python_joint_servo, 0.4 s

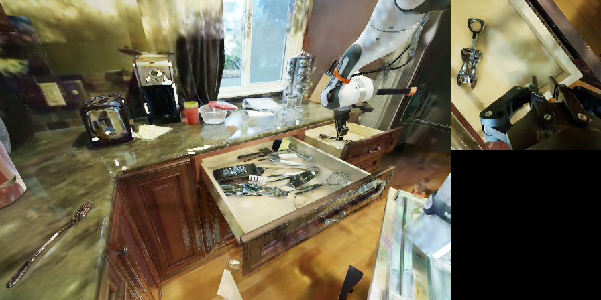R joints 15 23 -58 -135 10 153 -79, 348 -399 -46, -14 -24 -96, -51 85 -14, 25. Camera 205 602 336, 62 -62 -48, -72 -70 -3
arm.servo_j([0.264, 0.408, -1.005, -2.363, 0.172, 2.665, -1.371])
arm.gripper.move(0.025)

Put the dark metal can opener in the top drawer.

arm.servo_j([0.323, 0.347, -1.061, -2.404, 0.128, 2.625, -1.354])
